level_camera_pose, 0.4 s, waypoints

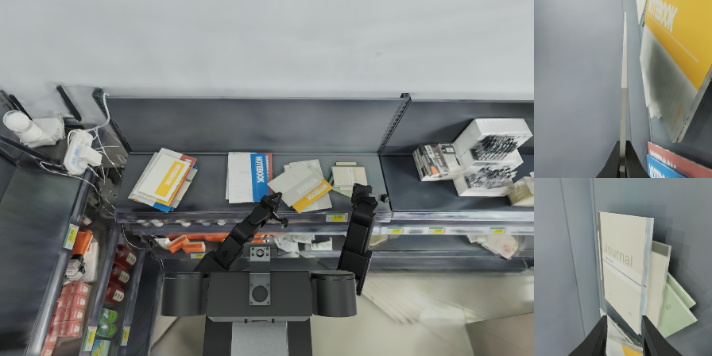R 407 1162 627, -1 56 83, 0 83 -56, 26. L 80 1143 578, 61 11 78, -8 99 -8, 3. Camera 1238, 2 87 50, 100 -3 0
R602790407499556583500583444026 L520786395561511578492599492003

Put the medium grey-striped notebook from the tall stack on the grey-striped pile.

L532792397565517574488599488000
